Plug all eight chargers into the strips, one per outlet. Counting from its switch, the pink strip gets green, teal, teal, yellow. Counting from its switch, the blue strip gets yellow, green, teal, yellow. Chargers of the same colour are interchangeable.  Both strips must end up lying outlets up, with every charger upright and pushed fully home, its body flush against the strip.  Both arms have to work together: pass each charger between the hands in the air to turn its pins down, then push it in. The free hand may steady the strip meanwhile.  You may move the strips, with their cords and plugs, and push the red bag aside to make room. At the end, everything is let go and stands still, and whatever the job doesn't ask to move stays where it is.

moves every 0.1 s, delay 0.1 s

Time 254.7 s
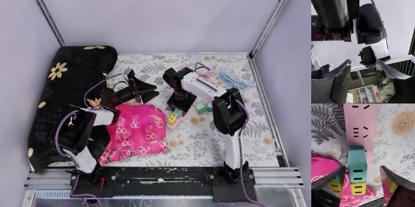C559 R532723372515599507583491444056 L504671370592477531477403498043

R577481529483469502500
R587496525480466502500
R584503520482467505500
R579503520486468509500
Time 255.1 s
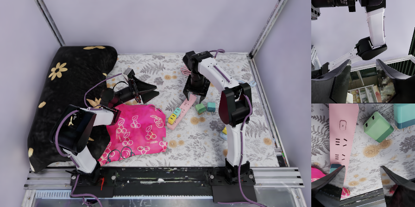C559 R558719386514599498593486467057 L504671370592477531477403498043

R561508516491475511500
R546514513495482512500
R524514502496488510500
R508512497497491509500
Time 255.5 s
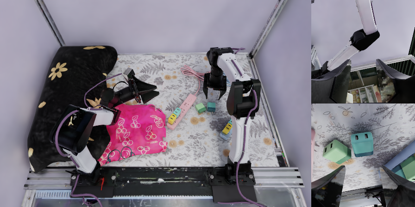C559 R577723390509599491597489480057 L504671370592477531477403498043

R499509494497493507500
R497505495498495506500
R498501498499497505500
R498499499500498504500
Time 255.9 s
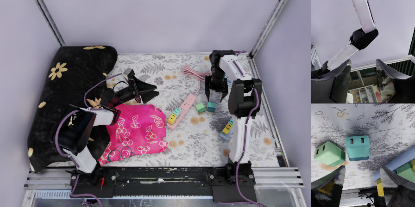C559 R579726388506599489599492486057 L504671370592477531477403498043

R498498499500498504500
R497498499500498504500
R498498499500498504500
R498498499500499504500
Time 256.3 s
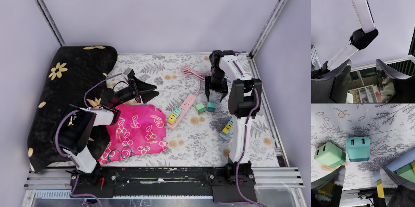C559 R578727388506599489599493487057 L504671370592477531477403498043

R499498499
R500497500
R501497500
R501497501
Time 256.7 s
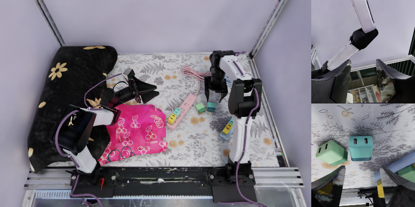C559 R578727388503599488599496488057 L504671370592477531477403499043

R500497501
R500497501
R499501503501500501500
R499505506502499502500
R499513507502499502500
R500521507502499502500
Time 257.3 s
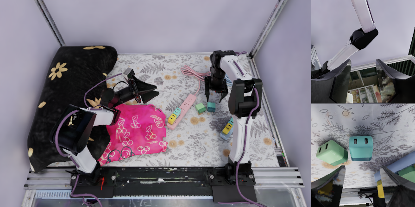C559 R577727388502599489599497488057 L504671370592477531477403499043

R500528503
R500532500
R500529498499500501500
R499524498498500500500
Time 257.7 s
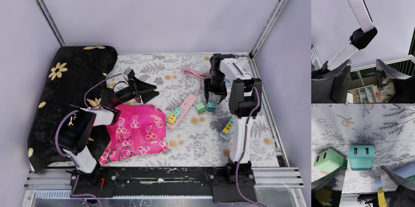C559 R578733388500599490599498488057 L504671370592477531477403499043

R500517500
R500513500
R500512499
R500511498
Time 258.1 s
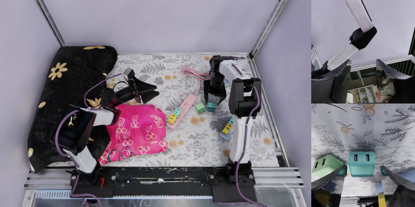C559 R577735388500600491599499488057 L504671370592477531477403499043

R500511497
R500510498
R500506499
hold
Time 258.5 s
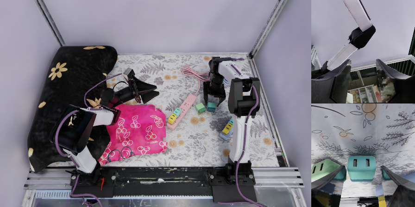C559 R578738388500599488599499488057 L504671370592477531477403499043

hold
hold
hold
hold
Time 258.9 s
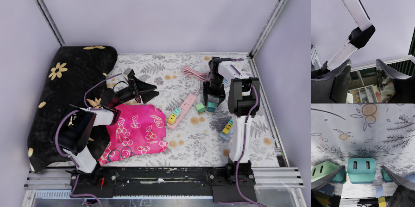C559 R578738388500599488599499488057 L504671370592477531477403499043

R500499500501500500470 L505502521508482502526
R500498500501500500470 L510504541516464503526
R500498499500500500478 L527517545522451511519
R500498498500500500486 L541530540524445519500
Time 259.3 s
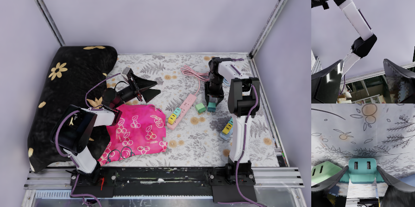C559 R578738388500599488599499488041 L508672376584475547479403485069

R500491493497500500486 L544547526522445529500
R500485489495501500486 L538557517520445537500
R490470497500510503490 L533551508516457536500
R481455508506519506490 L532541502513469533500
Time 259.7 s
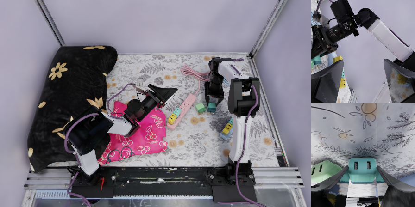C559 R578738387500599487599498488041 L525686376568484572511406468069

R463440520513535513490 L524518511510480521500
R449429528519547519490 L517501519508487512500
R440419524519556526490 L507494518506492506500
R434417521517559532490 L502493512505495503500
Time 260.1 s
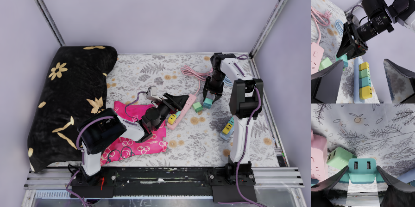C559 R570727390489599496591509460041 L534694376557491582536414465069

R435419512511555536490 L500495506504498502500
R437420508507551539490 L501496505503499502500
R449433502506539533490 L502495504503500501500
R459443496506529527490 L502495504
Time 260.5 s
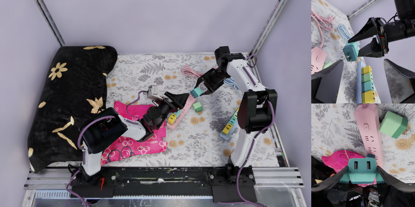C559 R554707391467592519555535424041 L534694378555491583539415465069

R465461486505518518490 L502495503
R467476478504510512490 L501496503
R473485479503504508490 L500496501
R479487485504501506490 L501496500
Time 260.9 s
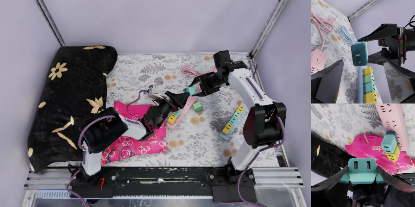C559 R544700382458587526534542416041 L534694379554490584540416464069

R487486496505501505490 L501497499500501499486
R490486500505501504490 L501497499500501499486
R491485502505500504490 L501497499500500499489
R492485503505500504490 L501498499
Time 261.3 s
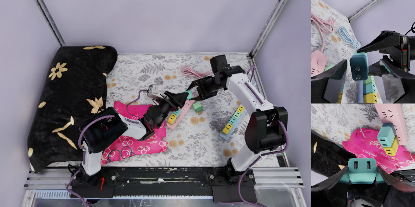C559 R542700380457587526533542415041 L534694379554490584540416464056

R494485504506500504490 L501498499
R494485504506500504490 L500498499
R494485503505500504490
R494485503505500504490
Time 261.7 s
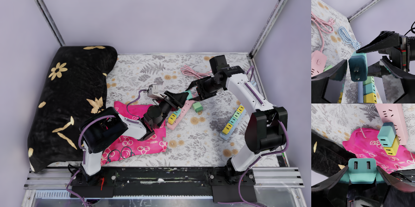C559 R542700380457586527533542416041 L534694379554490584540416464056

R495486503505500503490
R496490503504500502490
R497495502
R498499501
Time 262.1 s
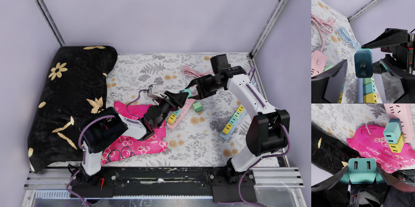C559 R541696380455584530532547417041 L534694379554490584540416464056

hold
hold
hold
hold
L500499499500501500460
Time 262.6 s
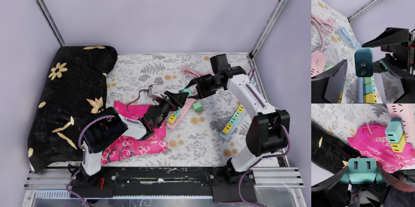C559 R540696381455584531532547418041 L534694379554490584540416464056

L500499500500501500460
L500499500500500500468
L500500500500500500485
R501501500499500500518 L500500500500500500486
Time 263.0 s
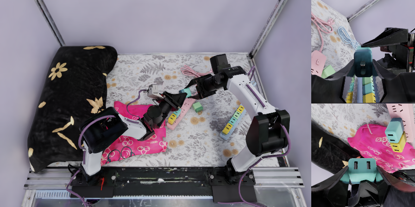C559 R540696381455584531532547418041 L534693379554490583540416464027

R501501500499500500518 L500500500500500500486
R501500500499500500516
hold
R502497493498498500500 L501499497500502499490
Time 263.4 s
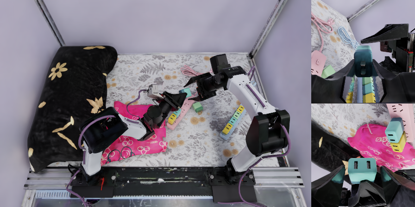C559 R540696381455584531532547418057 L534693379554490583540416464027

R504493487496496501500 L502498493499503497490
R504471488505489507520 L507492485493515489490
R504450491515483513520 L511487477488525481490
R505438496527478519514 L506475481480536472490
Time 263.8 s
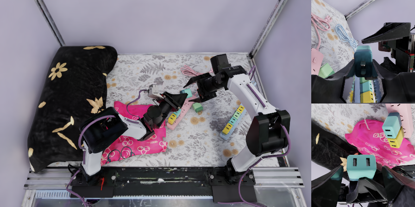C559 R540694379451582528533547419070 L535693377558490581534413464027

R504435498535475522500 L498464489474542466490
R501443498540472522500 L485460496470544467490
R499453498544471522500 L477457497468545469490
R496466495544471519500 L475457500476536475490
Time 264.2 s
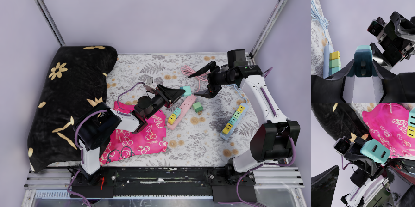C559 R542677379430561537534574442077 L532686379577487562498402482027

R495472494544472518500 L475461502483526482490
R494479493538477514500 L485472497491517489490
R494486491532481511500 L494479493496511493490
R492491498523489506500 L500484492499507495490
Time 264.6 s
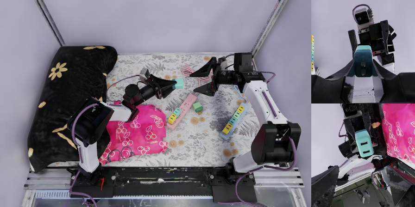C559 R541672378414536536529593477077 L525679382586484548479402504027

R490493507518496504500 L500485495501504497490
R479498511512498502500 L499486497503502497490
R468504510507498502500 L499486498503501497490
R469507507504498501500 L499487499503500497490
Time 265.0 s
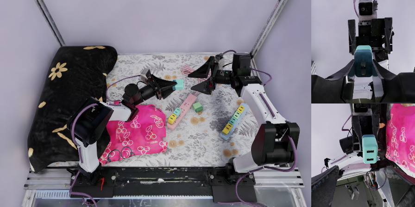C559 R537670378410527535526596492077 L525678381588484544478403507027

R478512508501499500500 L499490500503500498490
R490514510499502499479 L499494500
R495514510499502499479 L499497501
R498512508499502499485
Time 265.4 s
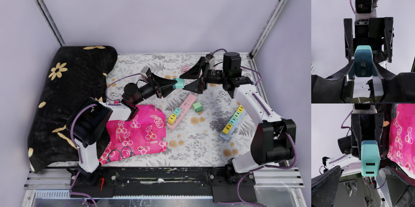C559 R530671379409525532525597495057 L525675380588480543476403505027

R498511507 L499501501
R499511506 L499502501
R499511506 L499501501
R500511506
